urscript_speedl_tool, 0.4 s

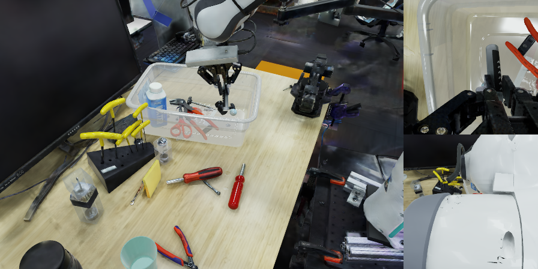R 68 527 791, 23 97 -1, -95 22 21, 16. Camera 690, 0 67 74, 100 0 0

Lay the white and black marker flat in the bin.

speedl(in_tool([0.011, 0.001, 0.179, 0.00, 0.00, -0.02]), a=5)
rq_move(254)
